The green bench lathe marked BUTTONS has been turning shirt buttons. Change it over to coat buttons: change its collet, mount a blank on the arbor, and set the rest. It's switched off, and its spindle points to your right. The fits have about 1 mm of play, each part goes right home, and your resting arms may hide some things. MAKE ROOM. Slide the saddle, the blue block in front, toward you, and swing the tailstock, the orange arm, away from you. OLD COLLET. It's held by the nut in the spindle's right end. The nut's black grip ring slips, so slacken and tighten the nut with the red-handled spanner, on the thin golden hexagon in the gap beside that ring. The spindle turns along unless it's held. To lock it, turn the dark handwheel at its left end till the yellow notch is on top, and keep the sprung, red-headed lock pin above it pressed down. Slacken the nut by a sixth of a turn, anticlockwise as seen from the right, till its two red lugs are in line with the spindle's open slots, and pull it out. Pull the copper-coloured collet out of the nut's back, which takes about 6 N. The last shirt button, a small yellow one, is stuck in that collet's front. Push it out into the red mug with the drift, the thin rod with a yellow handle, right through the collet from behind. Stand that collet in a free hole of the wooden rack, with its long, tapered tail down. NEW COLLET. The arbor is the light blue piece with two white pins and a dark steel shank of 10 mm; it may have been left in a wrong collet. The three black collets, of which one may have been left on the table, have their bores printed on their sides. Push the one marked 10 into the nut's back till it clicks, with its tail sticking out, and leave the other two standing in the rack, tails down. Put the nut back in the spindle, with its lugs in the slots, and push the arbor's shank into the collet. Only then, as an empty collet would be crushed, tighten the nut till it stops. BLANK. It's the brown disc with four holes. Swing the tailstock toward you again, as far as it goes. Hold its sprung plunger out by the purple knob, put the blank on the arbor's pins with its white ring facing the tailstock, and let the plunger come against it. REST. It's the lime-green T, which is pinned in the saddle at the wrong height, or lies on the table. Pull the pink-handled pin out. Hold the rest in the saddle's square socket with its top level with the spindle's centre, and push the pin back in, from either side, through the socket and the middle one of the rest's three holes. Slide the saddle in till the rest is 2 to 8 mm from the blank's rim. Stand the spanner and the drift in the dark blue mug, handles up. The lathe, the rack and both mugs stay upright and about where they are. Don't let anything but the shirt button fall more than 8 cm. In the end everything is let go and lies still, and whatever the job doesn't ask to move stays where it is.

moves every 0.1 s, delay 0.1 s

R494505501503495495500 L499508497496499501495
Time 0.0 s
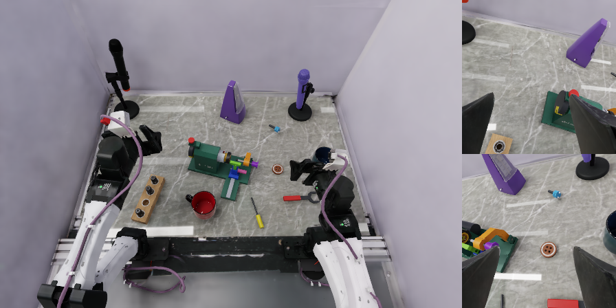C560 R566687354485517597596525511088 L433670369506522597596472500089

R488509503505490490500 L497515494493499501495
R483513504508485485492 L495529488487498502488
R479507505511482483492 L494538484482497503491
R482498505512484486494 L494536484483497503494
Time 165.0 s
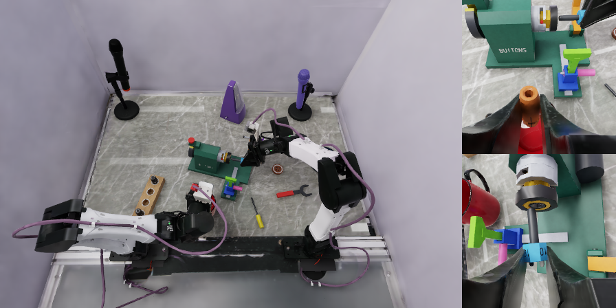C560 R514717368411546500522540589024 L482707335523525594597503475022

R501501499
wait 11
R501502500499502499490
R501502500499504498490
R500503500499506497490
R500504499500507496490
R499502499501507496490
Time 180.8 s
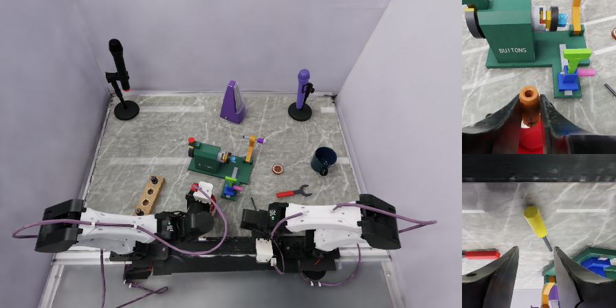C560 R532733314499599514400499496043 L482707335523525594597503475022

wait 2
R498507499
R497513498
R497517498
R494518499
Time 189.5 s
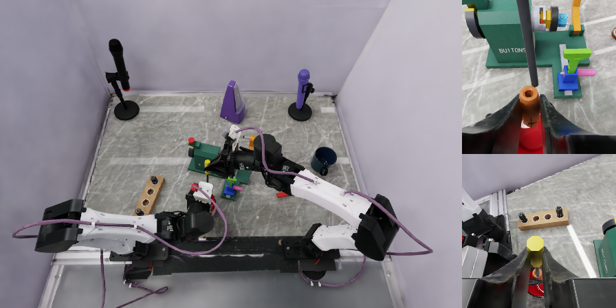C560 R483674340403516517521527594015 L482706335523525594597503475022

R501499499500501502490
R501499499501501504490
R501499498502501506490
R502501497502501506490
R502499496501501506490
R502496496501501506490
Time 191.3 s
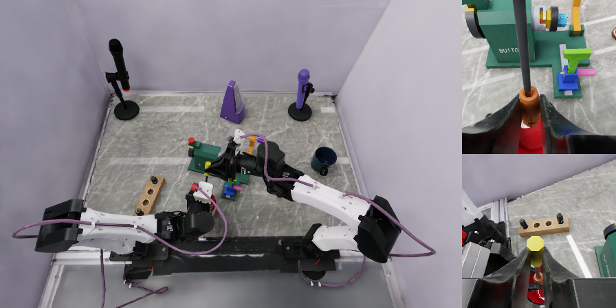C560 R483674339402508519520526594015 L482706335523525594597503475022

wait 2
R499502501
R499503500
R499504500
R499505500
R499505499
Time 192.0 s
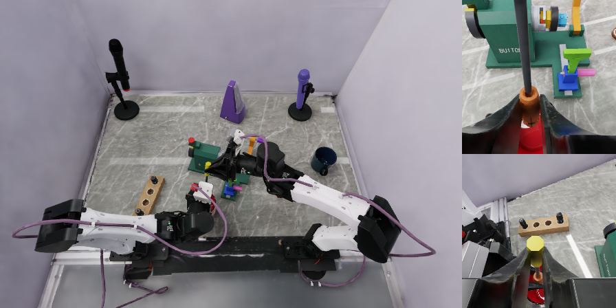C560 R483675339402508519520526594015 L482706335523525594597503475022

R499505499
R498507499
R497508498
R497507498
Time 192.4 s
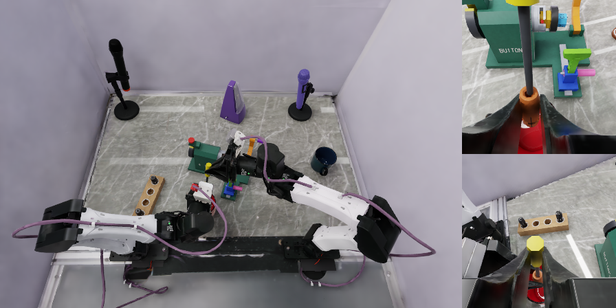C560 R484676339402508519521526594015 L482707335523525594597503475022

R497509498
R497510499
R497511498
R496512498
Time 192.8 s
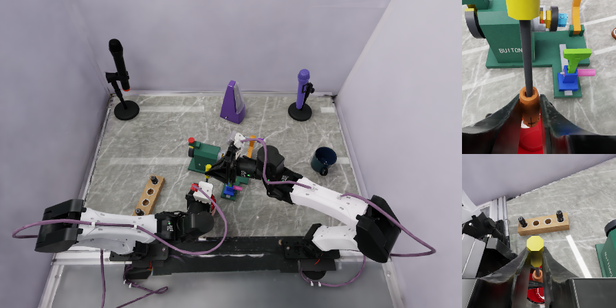C560 R483678338402508519521526594015 L482707335523525594597503475022

R496513498
R496513499
R496515499
R495516498
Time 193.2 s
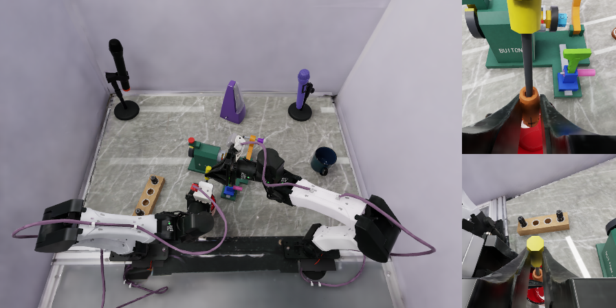C560 R483679338402507520521525595015 L482707335523525594597503475022

R495516498
R495516498
R495516498
R496515498
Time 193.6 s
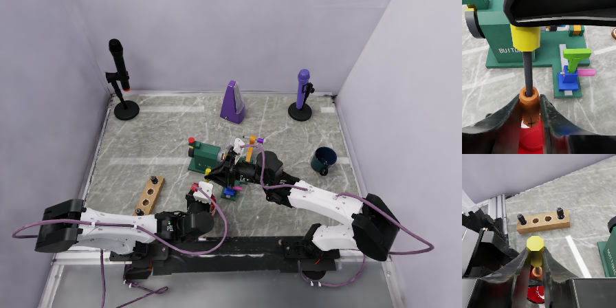C560 R483682337402507520521525595015 L482707335523525594597503475022

R496515498
R496514498
R495515498
R495513499
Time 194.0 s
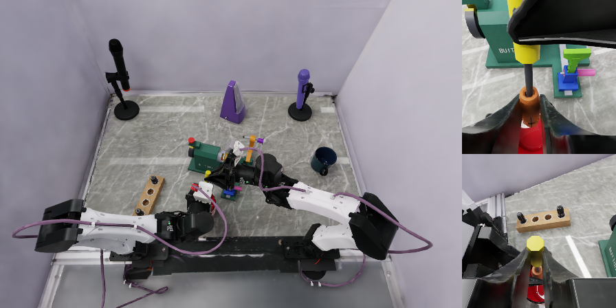C560 R483684337402507520521525595015 L482707335523525594597503475022

R496510499
R497507500
R497506500
R497506500
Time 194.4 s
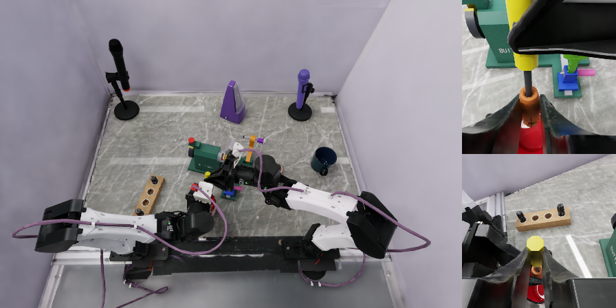C560 R482686336402507519521525594015 L482707335523525594597503475022

R497507500
R497506500
R498504500
R499502500
hold
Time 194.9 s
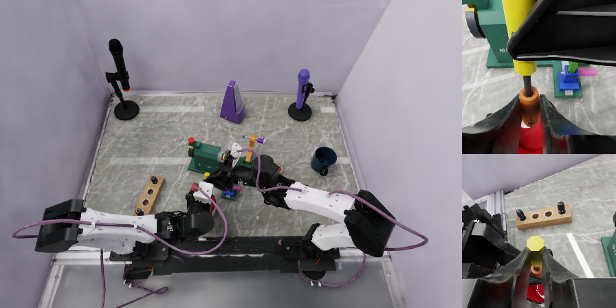C560 R482687336402509519521526594015 L482707335523525594597504475022

hold
R499503499
R499506498
R499509498 L501498500
R499511497 L502497500500500498490
R498511497 L503496501500500497490
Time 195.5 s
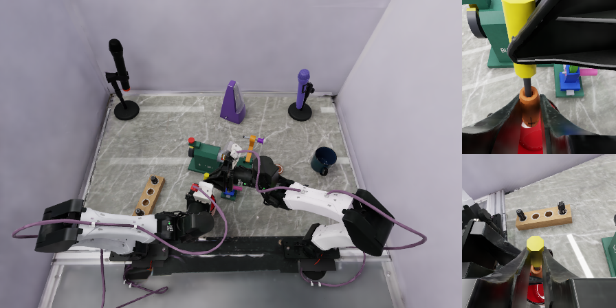C560 R482688336402508519520526594015 L482707335522525594597505476022

R498512497 L503494501501500496490
R498513497 L504493501501500495490
R499513497 L504491501501499494490
R499511498 L505492501501499494490
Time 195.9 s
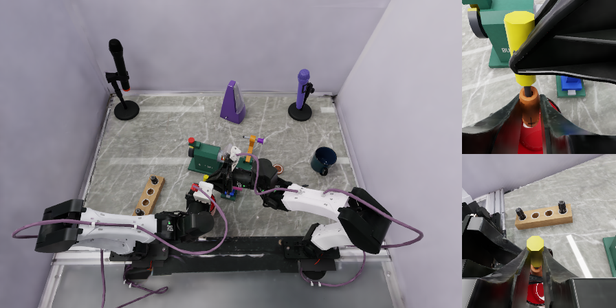C560 R481690336402507519520525595015 L481707335522525594597506476022

R500511498 L505491501501500493490
R500511498498500498490 L506491501501500493490
R501511498498500497490 L507491501501500493490
R500511498498500497490 L507491500500500493490
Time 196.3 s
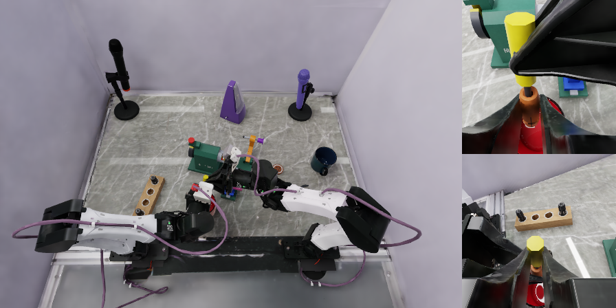C560 R481690336402505519519524595015 L481707335521525595597507476022

R501511498497500497490 L507491500500500492490
R501511498497500497490 L507492500500500492490
R501510498497500497490 L507492500500500493490
R500508498498500497490 L506492500500500493490
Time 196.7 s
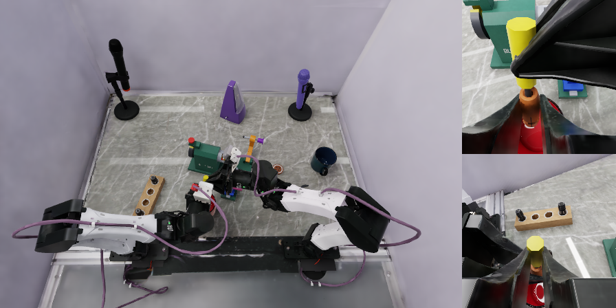C560 R481692335402506519520525595015 L481706335522524595597505477022

R500500500 L503496500
L502497500
L503497500
R500498500 L502497500
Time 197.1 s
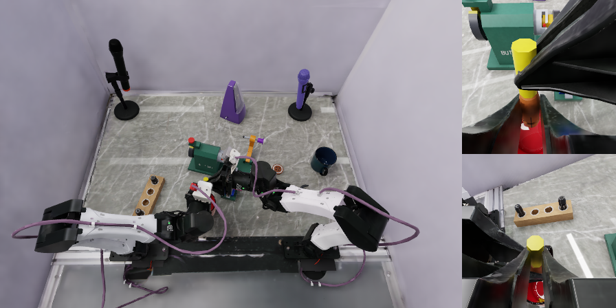C560 R481693335402508519520525595015 L482706335522523595597502477022

R500498500 L502497500
R500498500 L502497500
R501493501 L502499499500501500490
R502488502 L501501499499501501490
R502483504 L500503499499501502490
R502478505 L499505499499501504490
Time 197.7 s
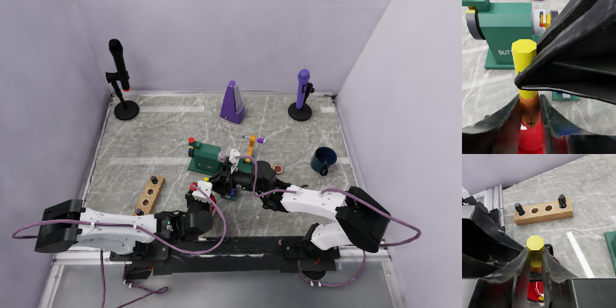C560 R481693335402510519521526594015 L483705335523524594597500476022

R502471507 L497506499500501505490
R502464508502499504490 L497507499500501506490
R502458509502499505490 L495508499500501508490
R503452510503499507490 L494510499499501509490
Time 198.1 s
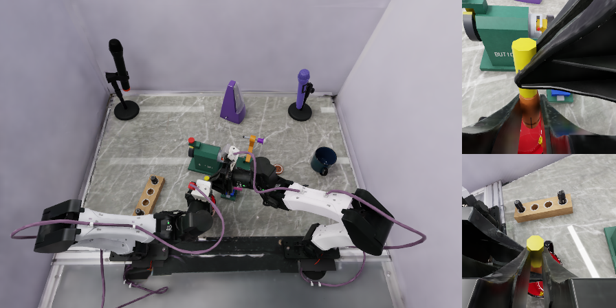C560 R482692335403515518522528593015 L484704335524522594597495476022

R503446511505499508490 L493513499499501511490
R503442512506500509490 L491517498499501513490
R502438513507501510490 L490520498499501514490
R503435513508501511490 L489520498499501514490
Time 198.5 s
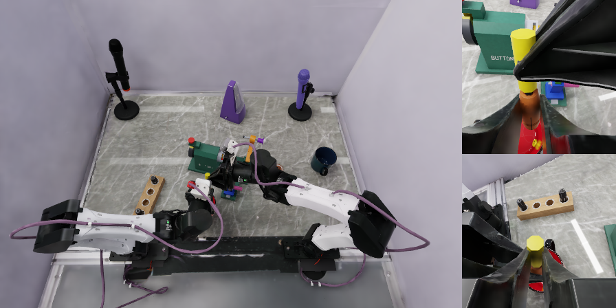C560 R483687337403518517522530593015 L485702335525521594597492476022

R504435512507500510490 L489518499499501512490
R505439511506499508490 L491513499500500509490
R513449516506503505490 L493510499500500506490
R522460520506508503490 L495505500500499504490
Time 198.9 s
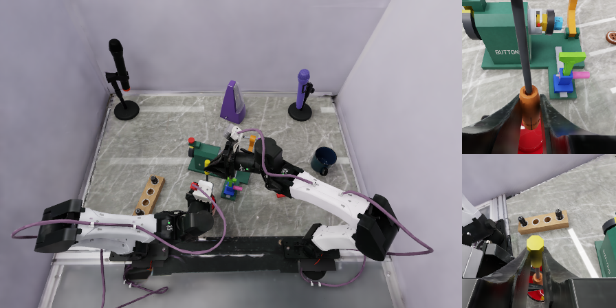C560 R483673341403513520523529593015 L483706335524525594597501475022

R532477526506514500490 L497501501
R536486530507518499490 L499498501
R531489529508517500490 L500497501
R532494531509519499490 L501497501
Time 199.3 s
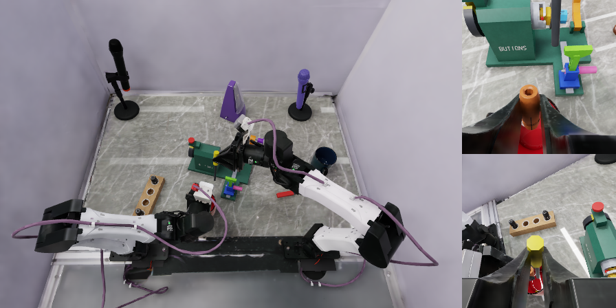C560 R491669347406515530533529590015 L482707335523526594597505475022

R535501533508520497490 L501497501
R533504530508519497490 L501496501
R536504531508520496490 L501491501
R538503531508520496490 L501485501
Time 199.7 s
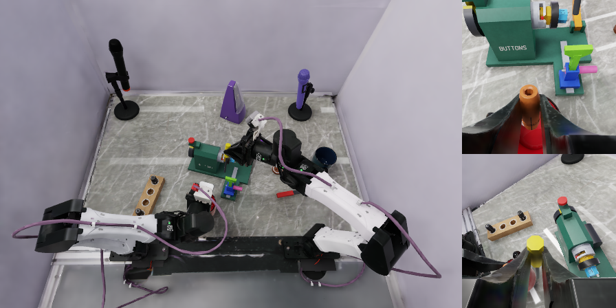C560 R500671355413518546550525583015 L482708335523526594597505475022

R535501529508518496490 L501483500
R539501530508520496490 L498476504499501498490
R540502529508520495490 L495472507497502499490
R538502526508519495490 L494473508496502500490
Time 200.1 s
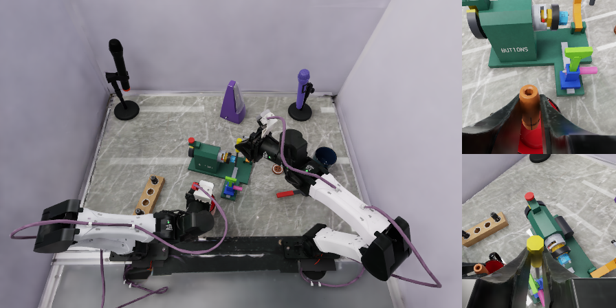C560 R509674362424521561564520574015 L481705335523527594597506475022

R541501527508520495490 L488481513492505504490
R542501527508520494490 L483492516488509509490
R540501525507518494490 L481498516487510510490
R543501525507519494490 L482499515485513511490
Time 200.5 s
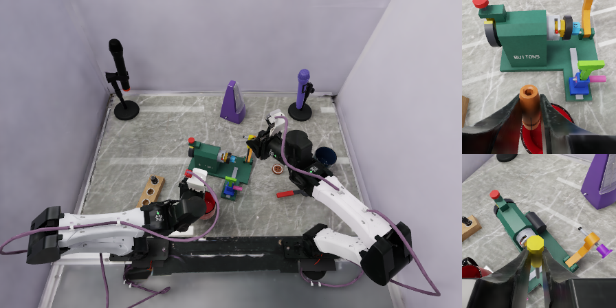C560 R520677368437525574578515561015 L475700341521533592597506476022

R545501524507520493490 L485500514484516511490
R542501522507518494490 L487500512485516510490
R545500522507519493490 L487502512485517509490
R547500521507520492490 L488502511484519508490
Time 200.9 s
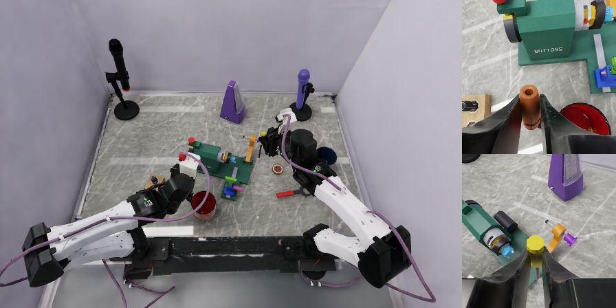C560 R531680374452528583588509547015 L466701347520549585595513470022

R543499519506518493490 L490501511486518506490
R546500518506519492490 L490501513486518506490
R548500518506520491490 L491505514485519507490
R545501516505518492490 L492504513486518506490
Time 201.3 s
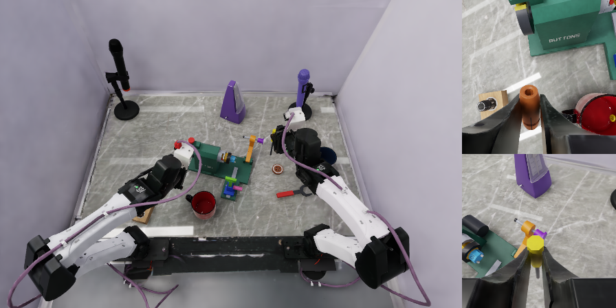C560 R542683379469531590595503531015 L458703352521562575591516461022

R547502516504519491490 L490504515487518505490
R549503516504520491490 L489505515487519505490
R545504515503518491490 L490501515489517503490
R548506514502519490490 L488503518489517504490
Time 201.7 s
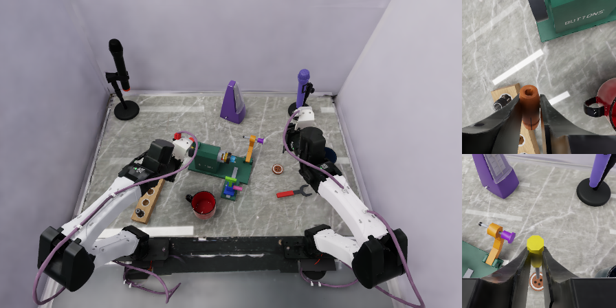C560 R555684382488532594599496515015 L451709357520577561585517451022

R549506513502520490490 L487505518488517504490
R545504512503518490490 L488504517490516503490
R548504511502519490490 L486506519489515504490
R550503510502520489490 L484508519488516504490
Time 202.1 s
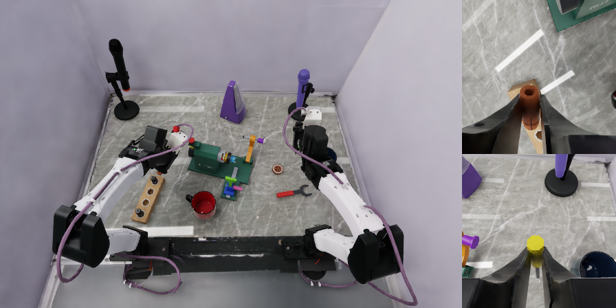C560 R567688385506535594599488498015 L444713363518586547579515441022

R546499510503518491490 L486506518490514503490
R547498509503519490490 L483511519489514503490
R549497509503519490490 L482514517488515504490
R545494509504518490490 L485512517489513503490
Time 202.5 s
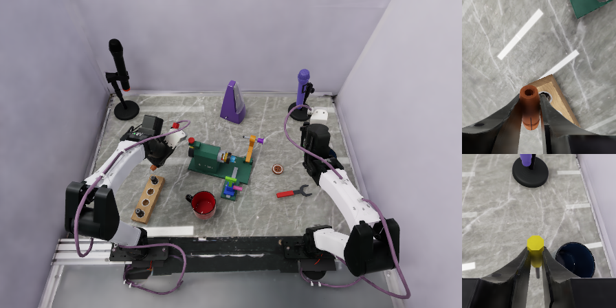C560 R578692385524538589596479483015 L437718369515593534572513432022

R547493510504519490490 L483516518488513503490
R547490510505519490490 L482518516488512504490
R545488510506518490490 L481516517489511504490
R535483509507513492490 L478520517488511505490
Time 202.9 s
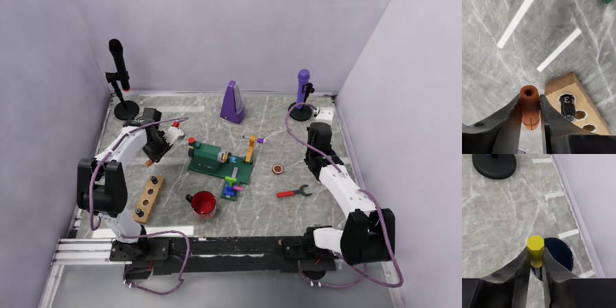C560 R590697386541540582590470470015 L430725375511597520565508424022

R522479509508508494490 L476521516487511506490
R513476509510505496490 L476520516488510506490
R510476510510504497490 L479521512489508505490
R509477510510503498490 L484518506491507504490
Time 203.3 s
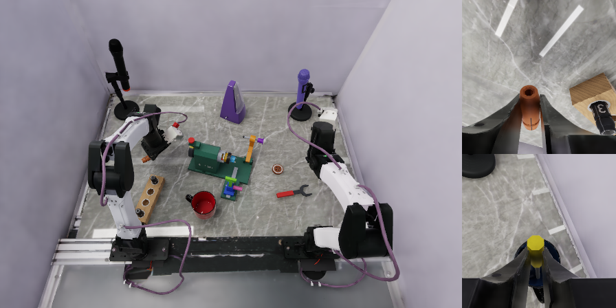C560 R595698386548539579587466464015 L424734381505600508558503419022

R508478509509503498490 L488512504493505502490
R507480509508502498490 L493510502496504500490
R505483507507502499490 L496508501498502499490
R503489505505501499490 L498508500
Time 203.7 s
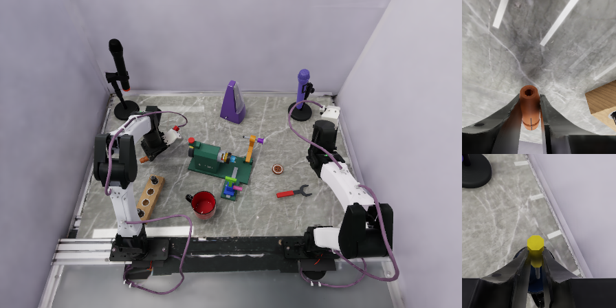C560 R597694387550534579585466461015 L420740382501600501554500416022

R501496503 L499506500
L499509498
R499502500 L499510497498501497490
R499502499 L499513495498501497490
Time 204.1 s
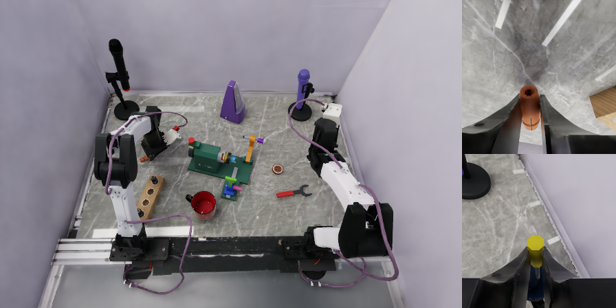C560 R597692389551531580585467459015 L420741384500600502553502416022

R499502499 L499515494497500497490
R499502499 L500513494497500497490
R499502499 L500510495498500497490
R499502499 L500507495498500497490
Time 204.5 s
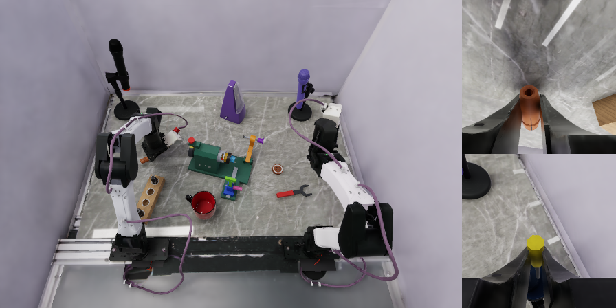C560 R597692389551531580585467459015 L420743384500600502553502415022

R499502499 L500505494498500497490
R500502499 L500504494498500497490
R500502499 L500504494498500497490
R500502499 L500503494498500497490
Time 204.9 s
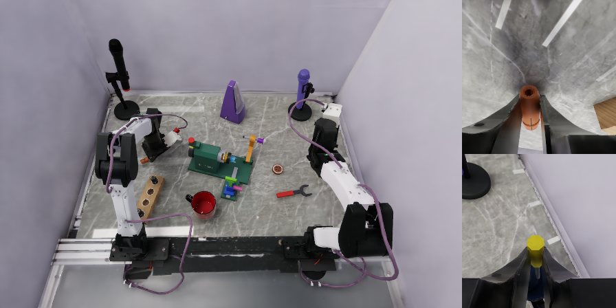C560 R597692389551531580585467459015 L419744384500600502553502415022

R499502499 L502502496
R499502499 L503501498
R499502499 L504500499
R500502499 L503500499
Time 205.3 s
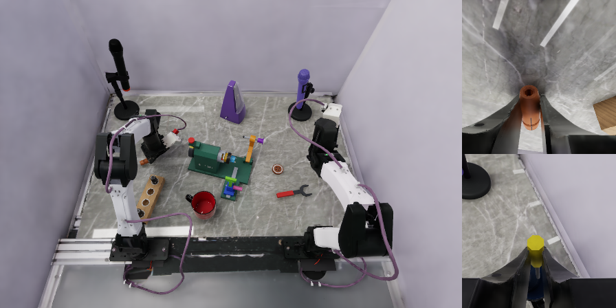C560 R597692389551531580585467459015 L419745383502600501553500415022

R500502499 L502499499
R500502499
hold
hold
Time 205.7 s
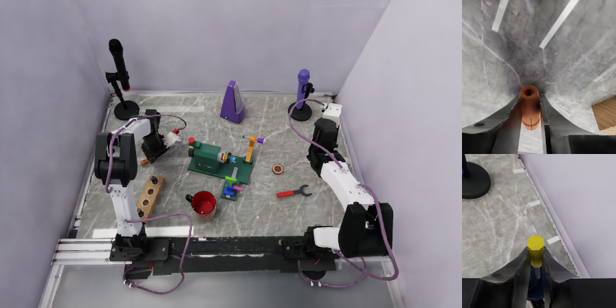C560 R597692388551531580585467459015 L420745383503600501553499415022

R500511499501499500490 L500499499499500501524
R500522499502498499490 L500499499499500501524
R499533499 L500499499500500501523
R499538501
R498535505503498500490
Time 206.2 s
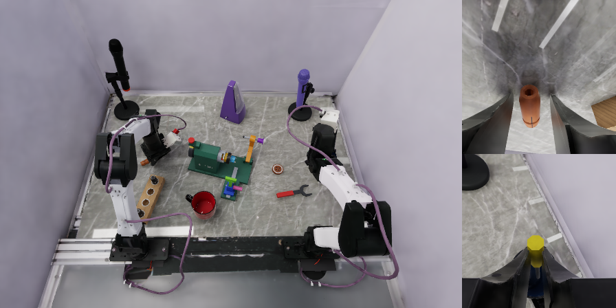C560 R597699387551532580585466460015 L420745383503600501553499415045

R498532507505498500490
R498531507506499500490 L500494500
R498531506506499500490 L499488500
R499518505506499500490 L498482500503500497500
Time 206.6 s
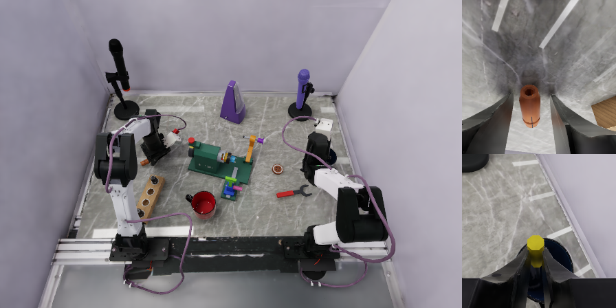C560 R597712387551533579585465461015 L420745382503600500553499415045

R500504505506499500490 L496477501506500492500
R499496503506499500490 L496476503511500486500
R499498502504499500490 L494478502514500481500
L495483501515500479500
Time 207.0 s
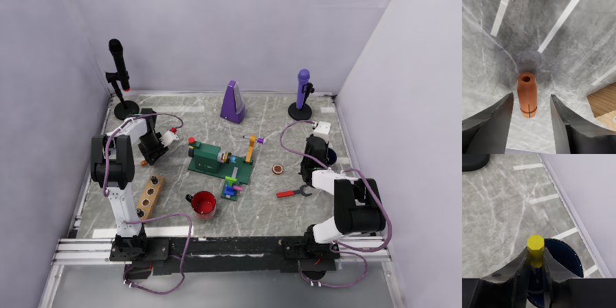C560 R597715388551530581585466459015 L419741381509600503554497416045

L498486506517502477500
R499503500 L501487509519503476500
R499502500 L502486511520503476500
L502484511521503476500
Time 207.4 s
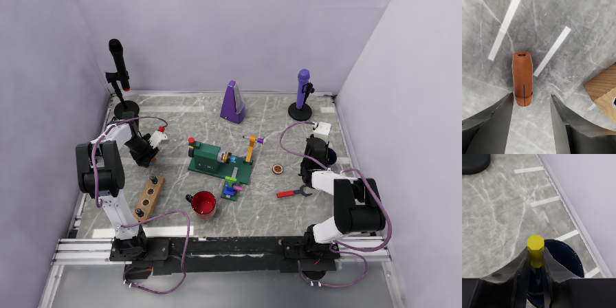C560 R597715388551529581585467459015 L416739378528595512555495417045

L502483512521503476500
L502482512521503476500
L502482512521503476500
L504483512518503481500
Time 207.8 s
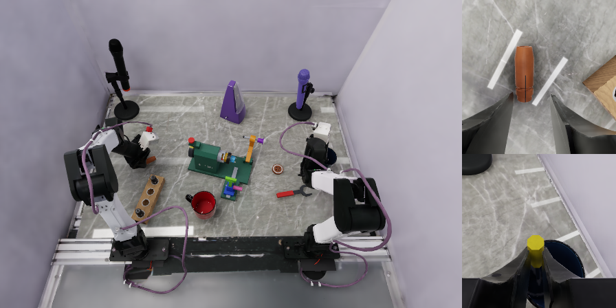C560 R597715388550529582585467459015 L414737377546585525556494417045

L504482511518503482500
L504481510519503482500
L503482508517503484500
L502484508514502488500
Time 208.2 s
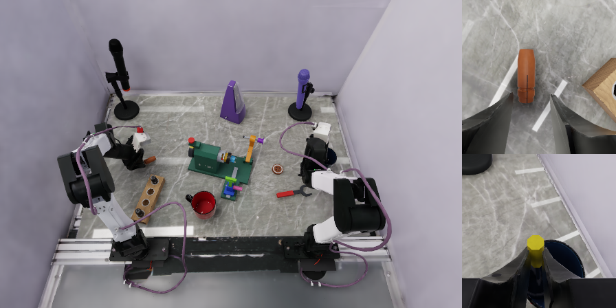C560 R597715388550529582585467460015 L414736377559574533555493417045

L504485510512502492500
L505487509510502495500
L504489508508502496500
L503489508507501497500
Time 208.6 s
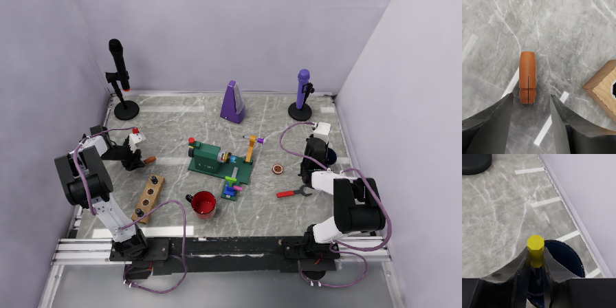C560 R597715388550529582585467460015 L414735378563568536554495416045

L501490507506501498500
L500492505505500499500
L499495503503500499500
L499499501
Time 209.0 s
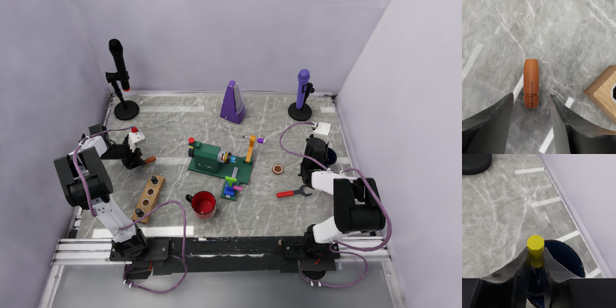C560 R597715388550529582585467460015 L415732380565565539553498415045

hold
L500502499
L500503499
L500503499
L500503499
L500503499
L500503499
L500503499
L500502499
L500502499
L500502499
L500502499
L500502499
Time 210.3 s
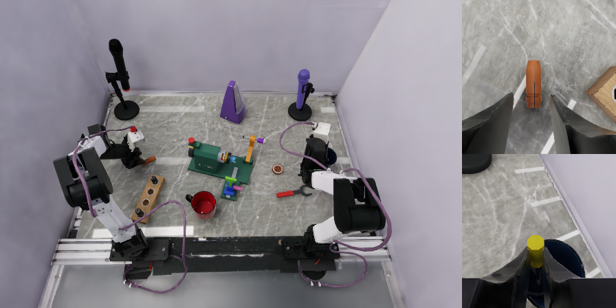C560 R597715388550529582585467460015 L415731380565564540553499415045

L500502499
L500502499
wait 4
R500500500500500500528 L501507500
R500500500500500500528 L501513500
R500500500500500500525 L501519500
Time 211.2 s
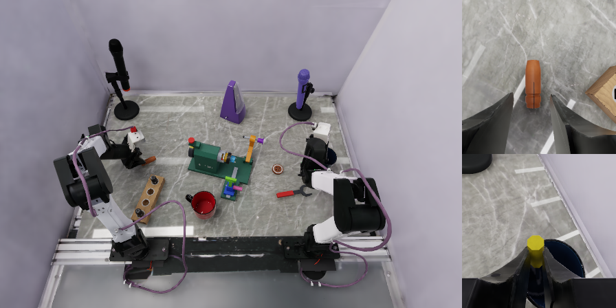C560 R597715388550529582585467460028 L415732380566564540553499415045

L501522501
L500522503
L499521505502501502500
R497496495 L498514505503501502500
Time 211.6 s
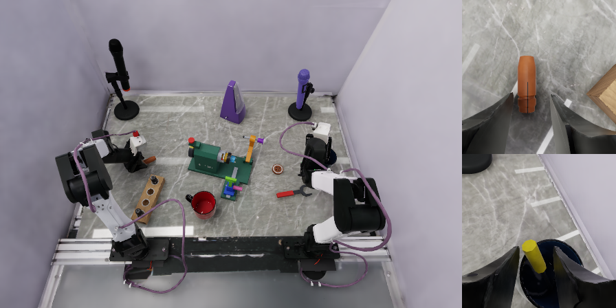C560 R597715388550529582585467460042 L415739379566564538553496415045

R494492490 L498507505503501502500
R488484480500500501500 L499501504503500502500
R483478473 L499499504503500502500
R477489476493501505505 L499499504502500502500
